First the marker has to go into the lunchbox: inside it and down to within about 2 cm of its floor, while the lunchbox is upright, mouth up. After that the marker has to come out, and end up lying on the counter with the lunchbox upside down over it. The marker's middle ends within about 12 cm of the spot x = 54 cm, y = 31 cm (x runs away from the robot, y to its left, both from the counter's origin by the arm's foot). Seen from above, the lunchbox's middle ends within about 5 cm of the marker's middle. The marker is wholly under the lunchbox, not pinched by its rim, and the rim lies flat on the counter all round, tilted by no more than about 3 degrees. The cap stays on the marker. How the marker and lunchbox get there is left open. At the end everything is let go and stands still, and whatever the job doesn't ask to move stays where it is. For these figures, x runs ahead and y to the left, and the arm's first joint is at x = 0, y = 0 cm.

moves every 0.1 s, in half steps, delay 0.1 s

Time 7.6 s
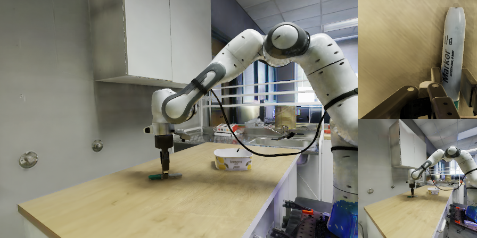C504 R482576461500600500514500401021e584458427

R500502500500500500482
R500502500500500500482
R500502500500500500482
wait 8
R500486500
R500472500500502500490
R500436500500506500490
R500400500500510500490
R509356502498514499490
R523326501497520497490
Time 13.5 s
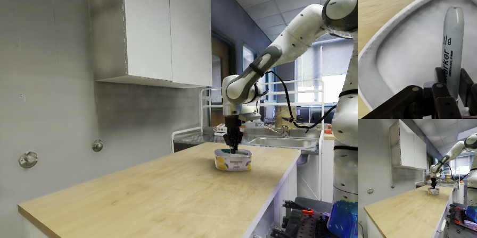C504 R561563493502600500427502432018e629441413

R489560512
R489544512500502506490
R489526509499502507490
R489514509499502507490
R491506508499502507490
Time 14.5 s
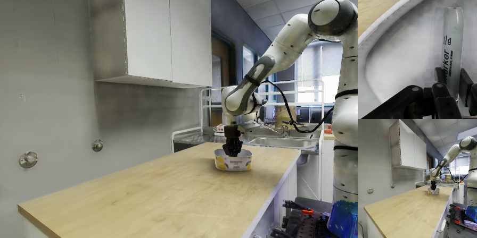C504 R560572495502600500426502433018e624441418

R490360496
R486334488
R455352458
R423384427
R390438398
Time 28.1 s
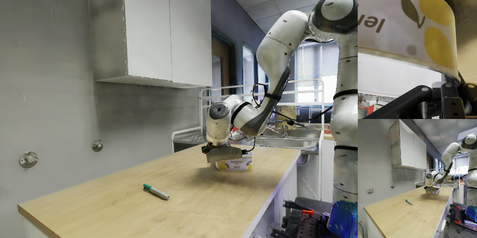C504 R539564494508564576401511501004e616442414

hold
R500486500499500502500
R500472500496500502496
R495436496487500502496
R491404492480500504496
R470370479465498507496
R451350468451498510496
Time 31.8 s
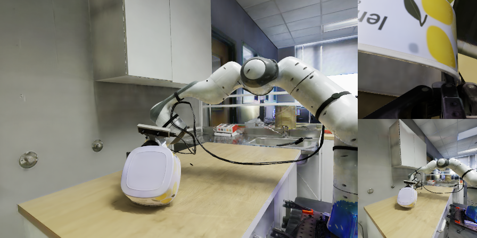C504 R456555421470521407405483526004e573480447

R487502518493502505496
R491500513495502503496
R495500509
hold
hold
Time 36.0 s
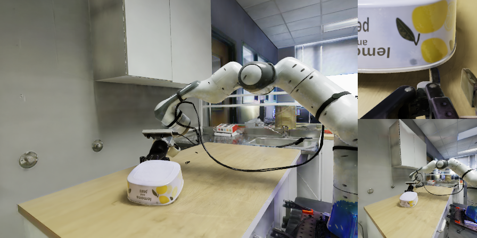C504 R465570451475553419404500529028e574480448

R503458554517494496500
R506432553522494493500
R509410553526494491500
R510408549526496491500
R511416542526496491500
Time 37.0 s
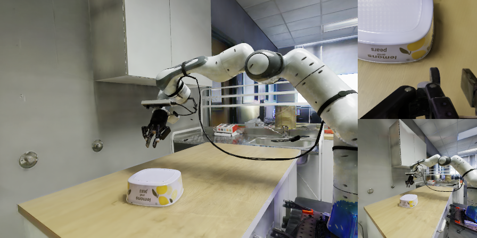C504 R467544466479572434404499529028e579471444

R502516504504494495500
R500518503501494496500
R500518500500494497500
R499518502
R499520502
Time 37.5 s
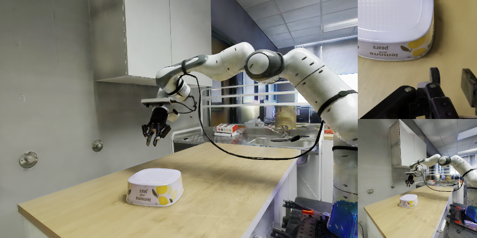C504 R468542467480574435404500529028e578471444

R496520502
R495516503
R493512502
R496506502
hold
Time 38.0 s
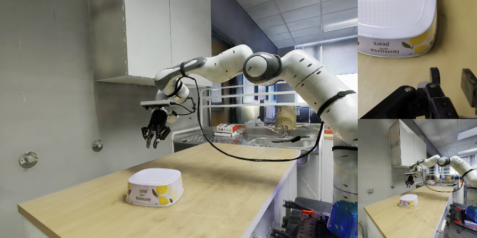C504 R467545467482574435404501528028e577473445

hold
R501494498
R501496498
hold
hold
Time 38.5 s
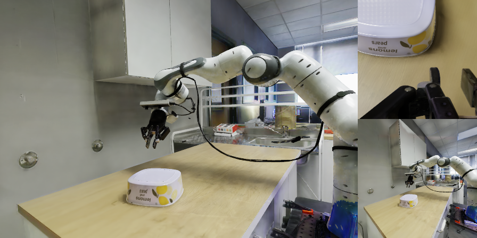C504 R467545467482574435404500527028e577474445

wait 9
R503500500500502500540
R503500500500502500540
R503500500500502500540
R503498500502500501540
R500498500502500501540
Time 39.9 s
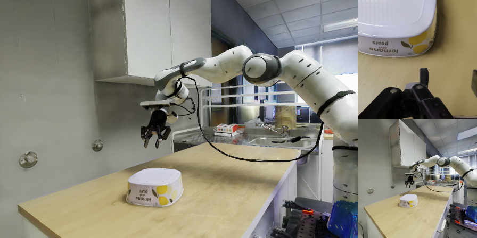C504 R467545467482574435404501527053e577474445

R500498500502500501531
R499500502502500501522
R497502503502502501514
R497502503502502501505
R496502502
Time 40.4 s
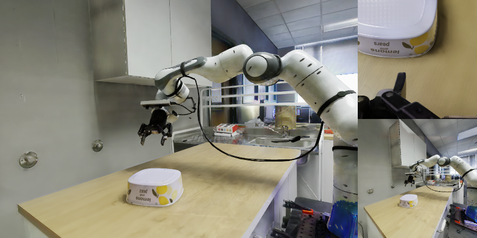C504 R467545467482574435404500527088e577473445

hold
hold
hold
hold
hold
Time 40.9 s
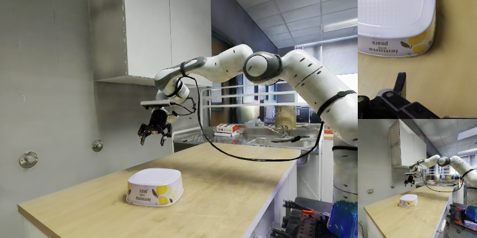C504 R467545467481574436404500527088e577473445

hold
hold
hold
hold
hold
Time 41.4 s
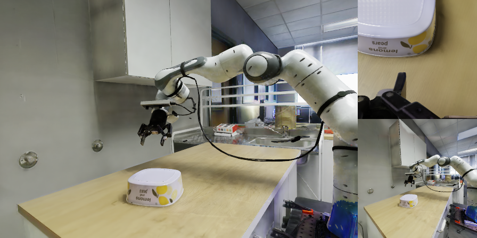C504 R467545467481574436404500527088e577473445

hold
hold
hold
hold
hold
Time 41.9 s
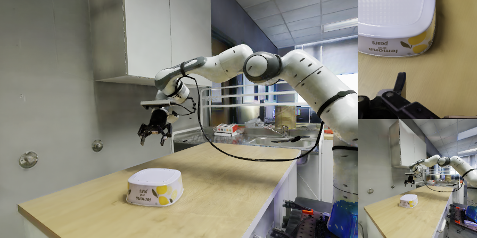C504 R467545467481574436404500527088e577473445

done
